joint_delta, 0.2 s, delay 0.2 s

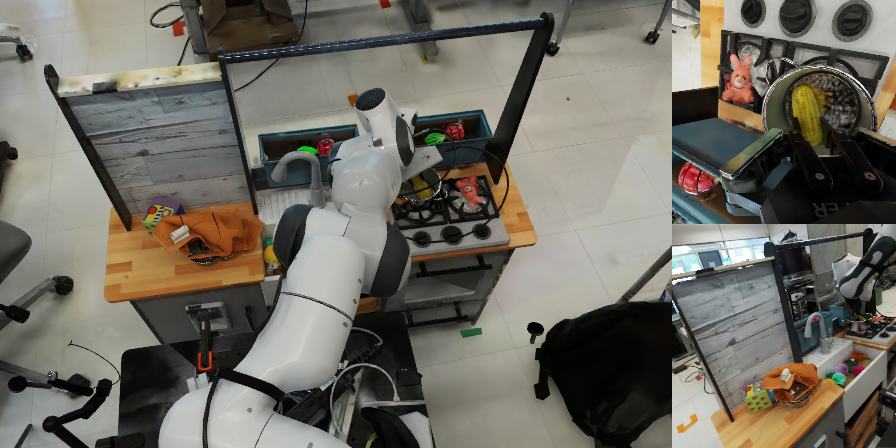R joints -26 80 5 -46 -36 134 -16, 716 -385 99, 2 -40 -91, -23 89 -40, 29. Camera -139 -80 1271, 53 -6 -84, -12 -99 0

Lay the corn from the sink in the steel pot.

R486483502468495515499471
